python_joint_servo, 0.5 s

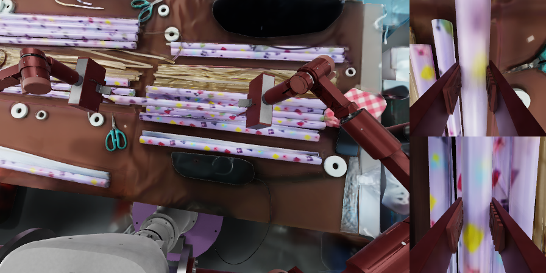R joints 3 37 4 -97 98 74 -47, 506 -297 67, 1 34 -94, 100 -3 0, 23. L joints -10 56 0 -101 -93 80 26, 521 215 69, -1 -18 -98, -100 3 0, 23. Base. Camera 291 -211 820, 14 6 -99, 8 -100 -5
right.servo_j([0.048, 0.648, 0.073, -1.689, 1.719, 1.291, -0.817])
right.gripper.move(0.023)
left.servo_j([-0.169, 0.978, 0.007, -1.755, -1.619, 1.392, 0.447])
left.gripper.move(0.023)
base.move(0.000, 0.000, 0.000)

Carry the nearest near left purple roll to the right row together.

right.servo_j([0.046, 0.589, 0.074, -1.678, 1.741, 1.301, -0.887])
right.gripper.move(0.018)
left.servo_j([-0.175, 1.049, 0.016, -1.724, -1.616, 1.384, 0.407])
left.gripper.move(0.018)
